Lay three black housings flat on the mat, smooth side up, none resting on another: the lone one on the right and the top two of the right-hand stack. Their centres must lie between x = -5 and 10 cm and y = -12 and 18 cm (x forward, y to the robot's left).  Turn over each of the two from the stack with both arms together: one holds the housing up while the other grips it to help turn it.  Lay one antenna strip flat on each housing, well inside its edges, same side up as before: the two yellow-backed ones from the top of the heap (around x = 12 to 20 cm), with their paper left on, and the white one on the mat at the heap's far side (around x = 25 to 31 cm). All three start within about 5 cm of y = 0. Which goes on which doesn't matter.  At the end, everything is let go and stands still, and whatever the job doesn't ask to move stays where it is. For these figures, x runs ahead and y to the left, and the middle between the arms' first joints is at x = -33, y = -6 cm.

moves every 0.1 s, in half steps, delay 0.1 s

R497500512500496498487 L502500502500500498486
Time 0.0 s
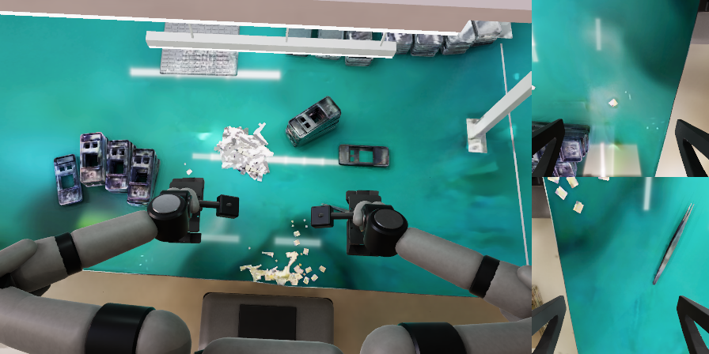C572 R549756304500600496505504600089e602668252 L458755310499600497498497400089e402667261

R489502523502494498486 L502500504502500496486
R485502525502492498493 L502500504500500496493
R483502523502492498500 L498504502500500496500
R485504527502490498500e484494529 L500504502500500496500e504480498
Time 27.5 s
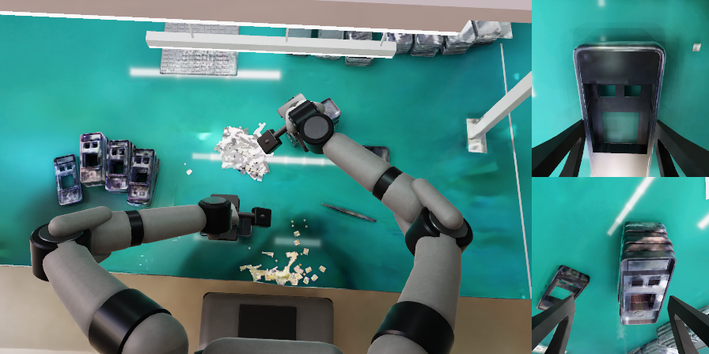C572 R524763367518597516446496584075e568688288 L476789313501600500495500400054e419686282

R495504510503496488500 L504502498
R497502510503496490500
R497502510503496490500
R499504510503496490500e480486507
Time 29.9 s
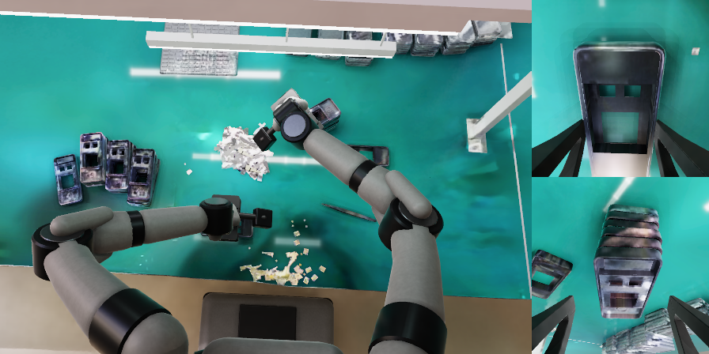C572 R524767374532592522443500582075e557689292 L476789313501600500494500400054e419686282

R502522506498504502500 L500504500500500500493
R498526508498504502500
R496516508
R494514504 L500504500498500500522
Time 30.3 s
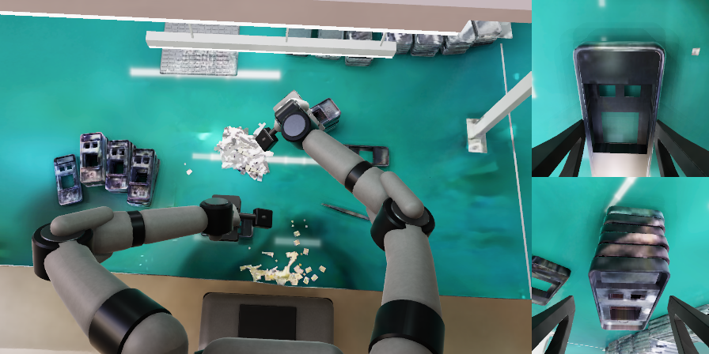C572 R525772374533592520445501583075e555691292 L476789313501600500494501400054e419686282

R494514506502502502500 L500504500500500500522
R498512504 L498498500500500500515
R496506502 L500492500
R498498504 L496482502
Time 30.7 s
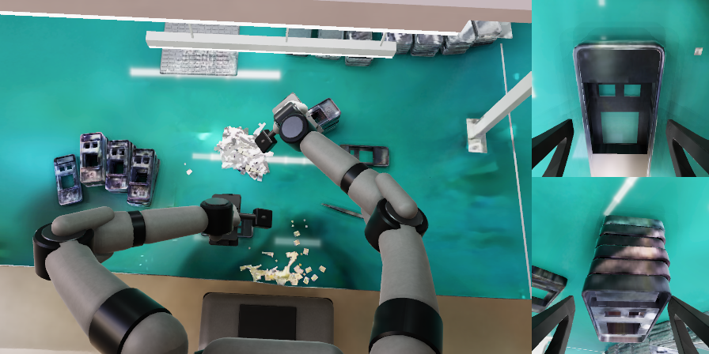C572 R525775375532592520445501583075e553693293 L476790313501600500494500400075e419686282

R498496504 L498472500
R498496504 L492470502
R500496504500502502472 L492470506500498496500
R500496504500502502472 L496470502495498490500
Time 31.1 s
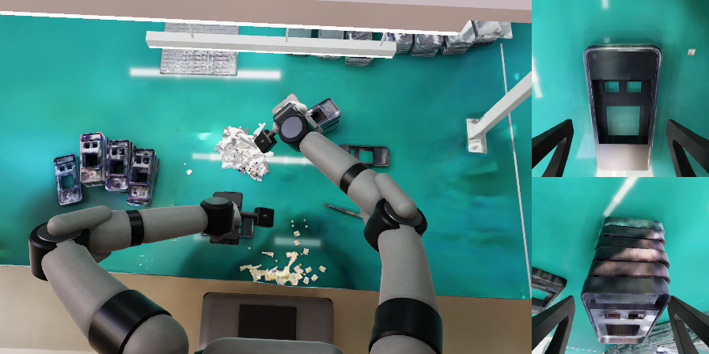C572 R524775375532592520445501583068e553693293 L477785314502600502493502400075e418684281

R500496502500502500485 L498468504495498488500
R500498500500500500493 L503466512499498478500
R498498500500500500493 L509470510496498470500
R500500500500500500493 L494484504495496482500
